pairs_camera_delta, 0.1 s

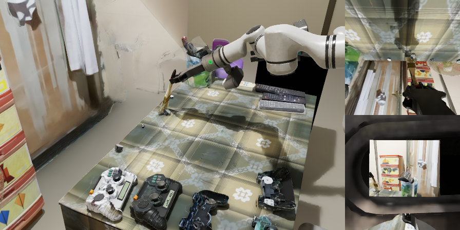R 337 -245 1336, -94 13 31, 20 -52 83, 66. L 9 -126 1132, -74 27 62, -45 49 -75, 19. Camera 634, 0 -85 -52

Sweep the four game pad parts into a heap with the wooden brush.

L: position x=+25 y=+12 z=-24 rotation rx=-1.4 ry=+0.9 rz=-2.5 grip=-19
